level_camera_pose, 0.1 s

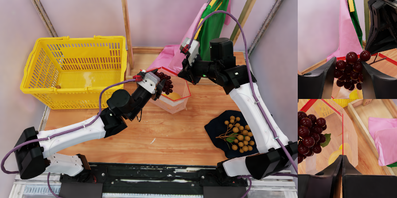R 112 640 487, -74 48 48, 51 -6 86, 1. L 34 600 452, 61 -21 76, 79 19 -58, 42. Camera 971, -1 86 51, 100 1 0
R528660372426548548551494586001 L508650363561479576579519442042

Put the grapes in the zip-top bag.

R528660372426548548551494586000 L510659365560476576580520443038
